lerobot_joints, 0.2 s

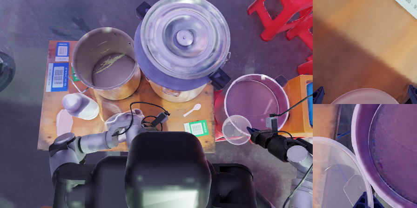R joints 39 -49 -28 -104 -98 57 -128, 200 -446 112, 54 33 -78, 12 -94 -32, 3. L joints -27 31 -62 -126 28 80 52, 178 -27 67, 10 -41 -91, -67 -70 24, 91. Camera 126 -6 1151, 18 0 -98, 0 -100 0
{"right_j1.pos": 39.0, "right_j2.pos": -49.4, "right_j3.pos": -27.6, "right_j4.pos": -103.8, "right_j5.pos": -98.4, "right_j6.pos": 57.1, "right_j7.pos": -127.8, "right_grip.pos": 3, "left_j1.pos": -26.7, "left_j2.pos": 31.1, "left_j3.pos": -62.0, "left_j4.pos": -125.8, "left_j5.pos": 28.2, "left_j6.pos": 80.0, "left_j7.pos": 51.8, "left_grip.pos": 88}

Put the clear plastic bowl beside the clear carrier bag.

{"right_j1.pos": 39.0, "right_j2.pos": -49.4, "right_j3.pos": -27.6, "right_j4.pos": -103.8, "right_j5.pos": -98.4, "right_j6.pos": 57.1, "right_j7.pos": -127.8, "right_grip.pos": 0, "left_j1.pos": -20.9, "left_j2.pos": 39.0, "left_j3.pos": -51.6, "left_j4.pos": -134.5, "left_j5.pos": 32.1, "left_j6.pos": 71.6, "left_j7.pos": 56.5, "left_grip.pos": 89}
